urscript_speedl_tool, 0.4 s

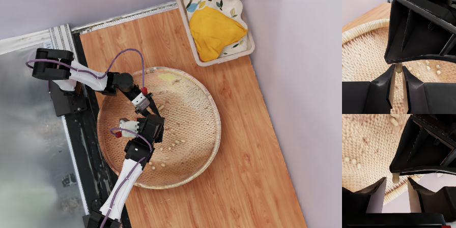R -17 1308 166, 8 85 51, 9 -52 85, 36. L -24 1319 183, 71 2 -71, -71 -2 -71, 12. Camera 1493, 2 99 16, 100 -2 0

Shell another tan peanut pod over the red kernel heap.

speedl(in_tool([0.003, 0.001, 0.001, 0.00, 0.00, 0.00]), a=5) # right
rq_move(158) # right
speedl(in_tool([0.000, 0.000, 0.000, 0.00, 0.00, 0.00]), a=5) # left
rq_move(234) # left
